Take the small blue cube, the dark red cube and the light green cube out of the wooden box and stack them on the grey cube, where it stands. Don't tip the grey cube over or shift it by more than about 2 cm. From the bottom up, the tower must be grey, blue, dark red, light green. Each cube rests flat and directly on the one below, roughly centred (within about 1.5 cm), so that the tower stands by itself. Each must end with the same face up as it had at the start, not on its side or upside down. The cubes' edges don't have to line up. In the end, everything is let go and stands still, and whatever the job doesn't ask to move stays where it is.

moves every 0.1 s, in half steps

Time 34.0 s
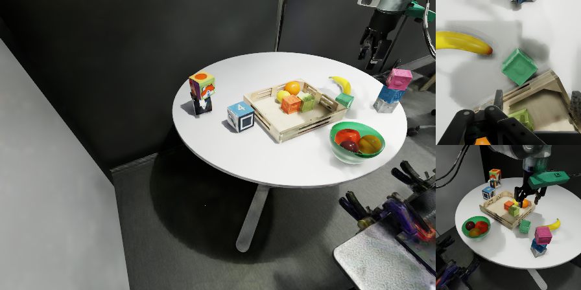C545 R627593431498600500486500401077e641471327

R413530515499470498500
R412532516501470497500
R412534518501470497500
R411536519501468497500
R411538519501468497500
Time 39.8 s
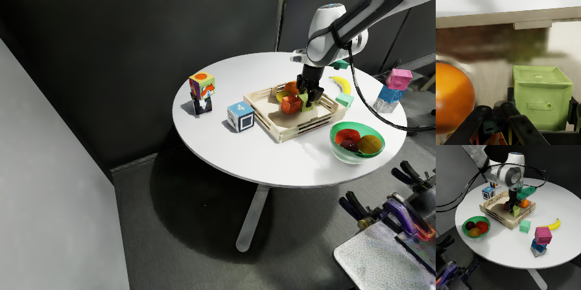C545 R585633437500600500531500405051e625500348

R500500500500500500460
R501502497500500500460
R501502497500500500460
R501502497500500500460
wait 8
R502492499
R504482498
R504462500
R507444501
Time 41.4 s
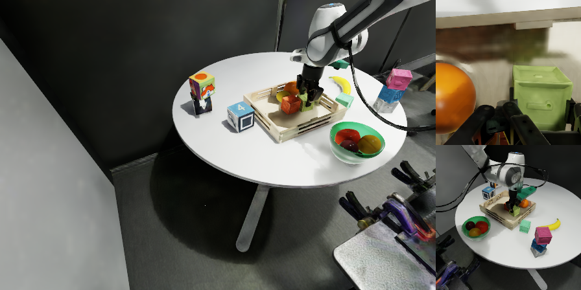C545 R585633437500600500530500405049e625500348

R507416501
R510394497
R512372489
R512358480494500501490
R535354471492500502490
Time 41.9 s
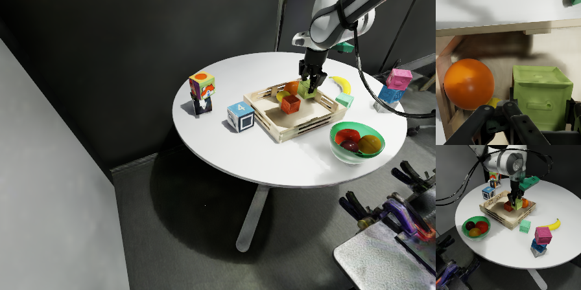C545 R586617441501600503530503405049e627492344

R556354465492500502490
R577378458493498504490
R587402455491498505490
R589424450491496505490
R587440451491496505490
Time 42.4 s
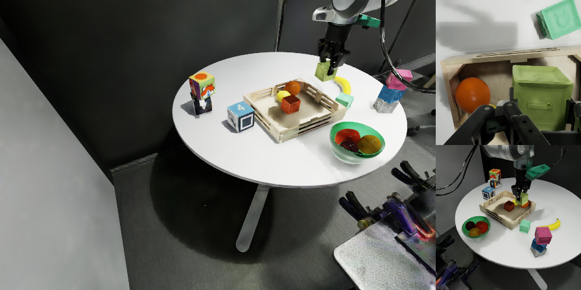C545 R601600440502600503529502404049e633481337

R585446452491496505490
R584448453492496506490
R585446455494496505490
R585446455494496505490
R583446455494496505490
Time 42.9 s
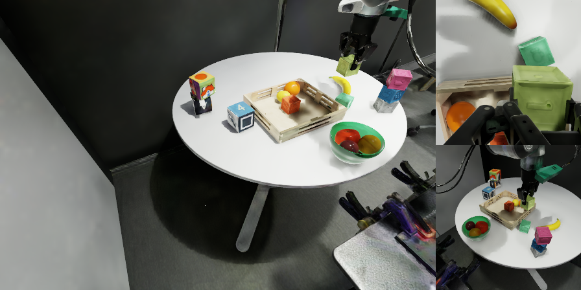C545 R619595437502600502529502404049e640475332

R584448457494496505490
R585450456494496505490
R586452458494496505490
R586456458496496505490
R587460460496496505490
